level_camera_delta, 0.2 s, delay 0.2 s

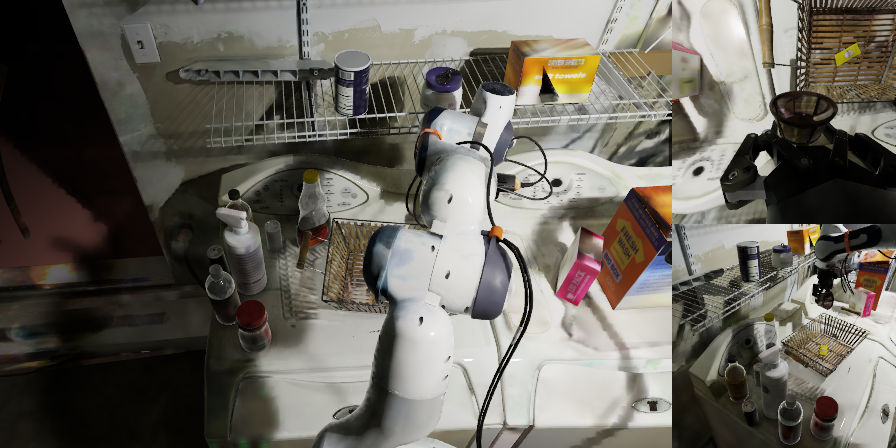R 327 945 886, 0 100 1, -99 0 13, 78. Camera 1102, 0 76 66, 100 -1 0

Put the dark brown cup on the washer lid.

R566531509499496500460
